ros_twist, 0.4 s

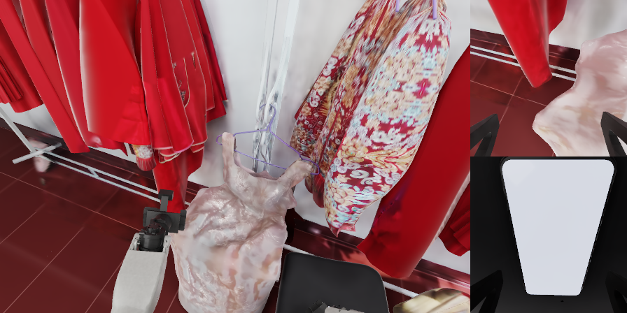R 306 -267 499, 10 -18 -98, 86 51 -1, 89. L 600 284 747, 79 6 -62, -3 -99 -14, 89. Base. Camera 158 60 1476, 71 -1 -71, 0 -100 2

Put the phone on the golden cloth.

right_twist: {linear: {x: 0.001, y: -0.001, z: -0.016}, angular: {x: 0.00, y: 0.00, z: -0.01}}
right_gripper: {position: 0.089}
left_twist: {linear: {x: 0.000, y: 0.000, z: 0.000}, angular: {x: 0.00, y: 0.00, z: 0.00}}
left_gripper: {position: 0.089}
cmd_vel: {linear: {x: 0.000, y: 0.000}, angular: {z: 0.000}}
